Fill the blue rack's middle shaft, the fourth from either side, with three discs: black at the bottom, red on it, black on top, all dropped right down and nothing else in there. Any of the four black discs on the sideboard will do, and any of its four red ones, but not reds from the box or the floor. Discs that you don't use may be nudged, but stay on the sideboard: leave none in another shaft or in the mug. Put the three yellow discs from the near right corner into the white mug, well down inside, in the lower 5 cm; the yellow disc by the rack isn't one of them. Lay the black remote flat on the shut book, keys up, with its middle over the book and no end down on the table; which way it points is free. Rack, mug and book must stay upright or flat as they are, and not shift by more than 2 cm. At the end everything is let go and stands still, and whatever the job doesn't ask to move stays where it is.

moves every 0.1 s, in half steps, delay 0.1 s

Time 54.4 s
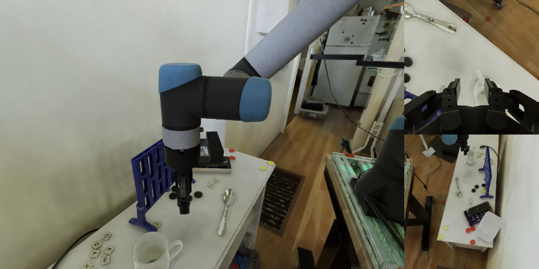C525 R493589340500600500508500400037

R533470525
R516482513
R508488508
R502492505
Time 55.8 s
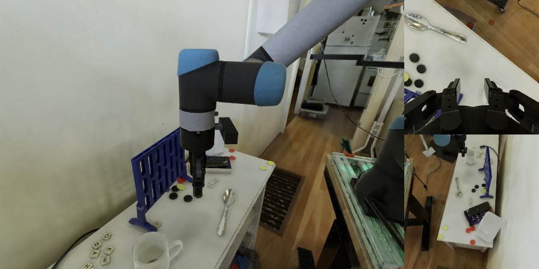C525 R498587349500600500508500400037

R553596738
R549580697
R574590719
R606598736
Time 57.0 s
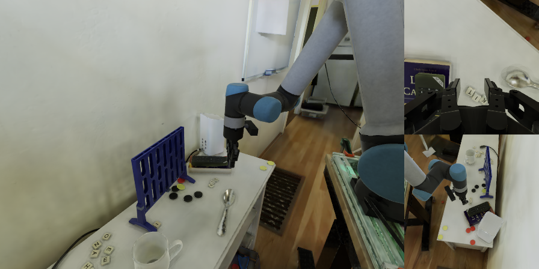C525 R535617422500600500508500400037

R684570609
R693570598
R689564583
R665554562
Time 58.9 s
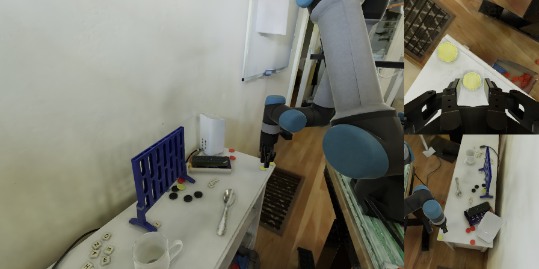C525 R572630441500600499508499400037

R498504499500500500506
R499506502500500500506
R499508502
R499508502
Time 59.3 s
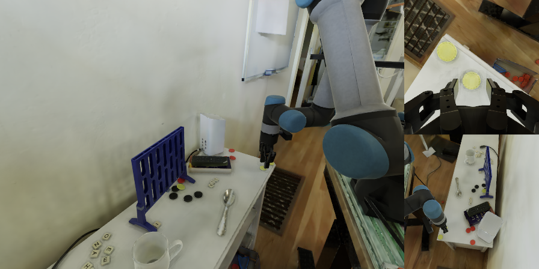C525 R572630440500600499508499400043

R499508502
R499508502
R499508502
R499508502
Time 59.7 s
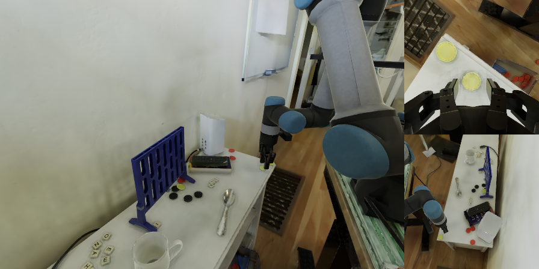C525 R572631440500600499508499400043

R501508503
R501508503
R501508503
R501506503
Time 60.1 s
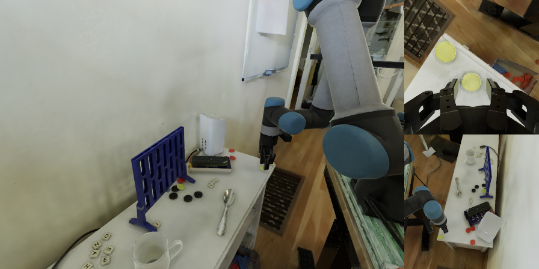C525 R572632440500600499508499400043

R501506503
R501506503
R501508503
R501508503
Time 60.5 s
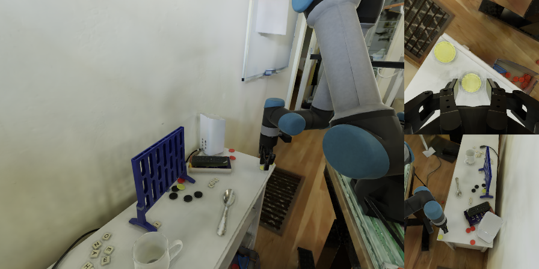C525 R572633440500600499508499400043

R501508503
R501508503
R501506503
R501504503
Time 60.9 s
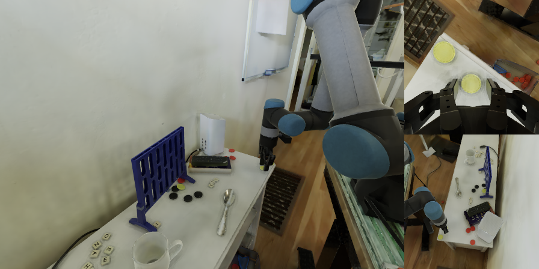C525 R572634440500600499508499400043

hold
hold
hold
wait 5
R498498499500500500460
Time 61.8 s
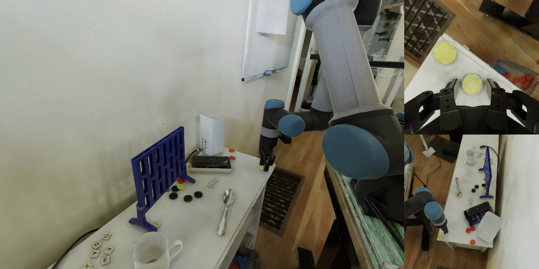C525 R572634441500600499508500400043

R498498499500500500460
R498498499500500500460
R500496500
R495482496500500500472
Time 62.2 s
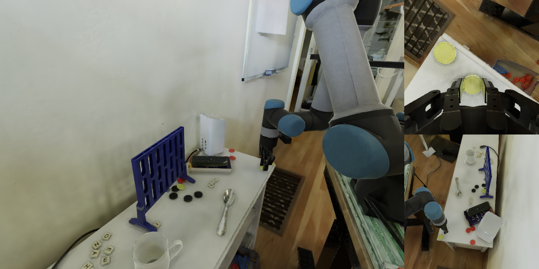C525 R572634441500600499508499400029

R492466492500500500471
R468444462500500500471
R445428435
R425414411
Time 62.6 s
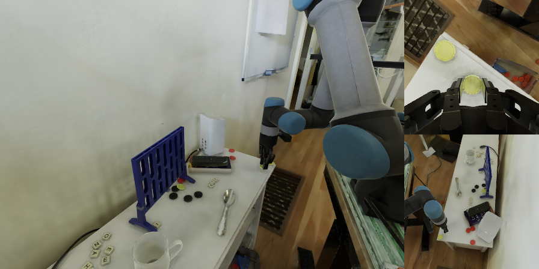C525 R571631439500600499508499400029

R412408395
R404404387
R401402381
R424424409
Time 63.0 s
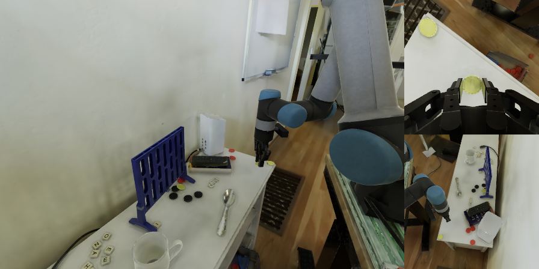C525 R561620428500600499508499400029

R424424407
R423422406
R414416396
R406408388
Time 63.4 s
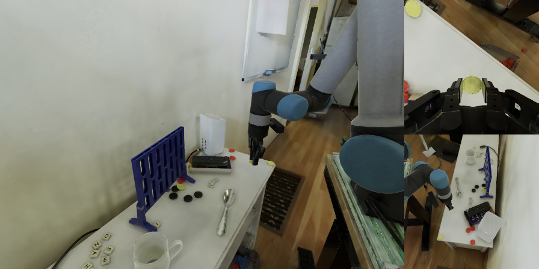C525 R550610415500600499508499400029

R427426412
R448448439
R470468463
R484482480
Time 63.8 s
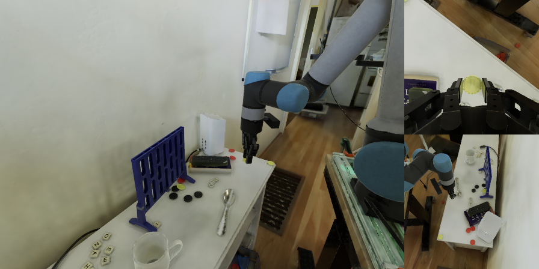C525 R542602405500600499508499400029

R493490491
R495494496
R496496498
hold
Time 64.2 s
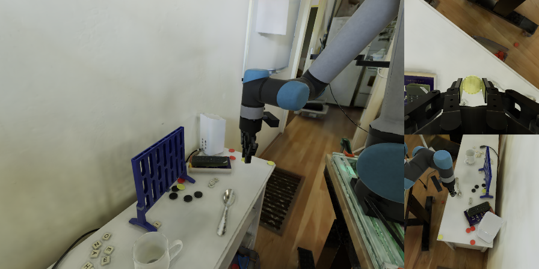C525 R541601404500600499508499400029

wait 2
R490500498
R458500486
R409502468
R354504435
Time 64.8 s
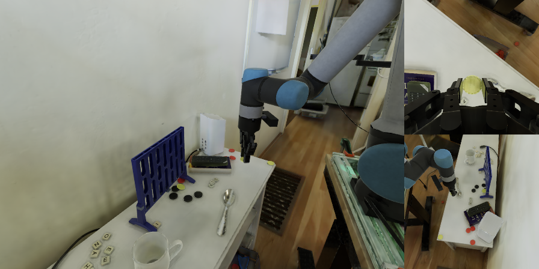C525 R539600404500600500508500400029

R300508393
R258514343
R304514362
R292518315
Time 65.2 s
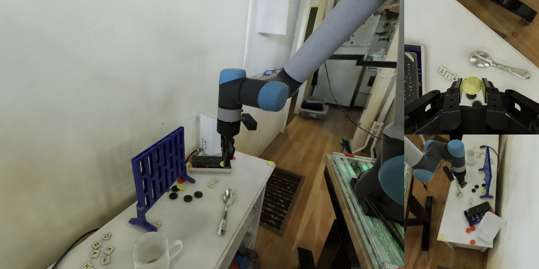C525 R513600391499600500508500400029

R352516357
R337522306
R332528261
R367526297
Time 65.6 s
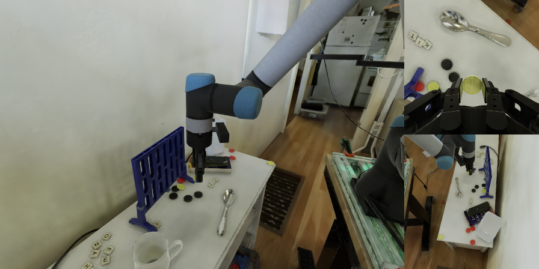C525 R493602371499600500508500400029

R371530262
R390532253
R421528303
R437528310
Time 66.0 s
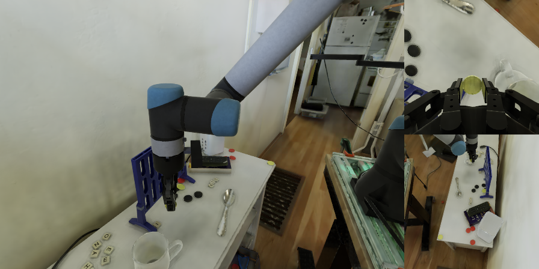C525 R477604343499600500508500400029

R459524352
R475520396
R486516435
R493514465
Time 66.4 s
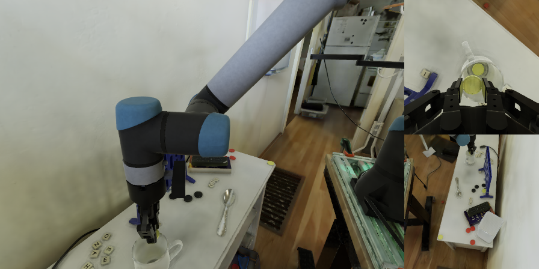C525 R472606327499600500508500400029

R498512484
R501510494
R502506501
R502504505
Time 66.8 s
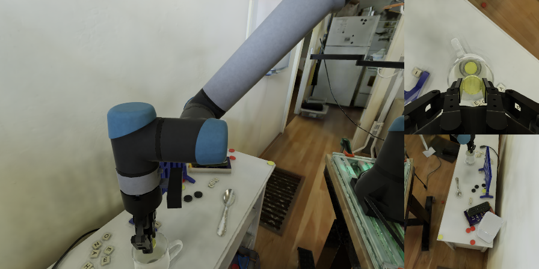C525 R471607323500600499508500400029

R503500508
R501498507
R501498507
R502498505
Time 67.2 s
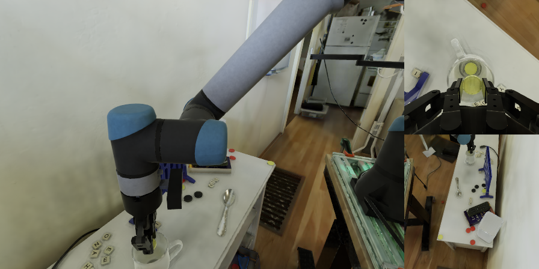C525 R472608324500600499508499400029

R501498503
hold
R498496499
R498494499
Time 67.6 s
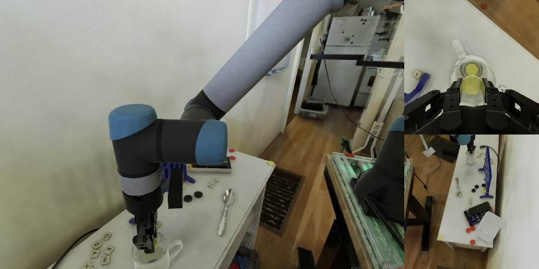C525 R472608324500600499508499400029

R498496499
R498496499
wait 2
R500502500
R500504500
R500506500
R500508500
R500510500
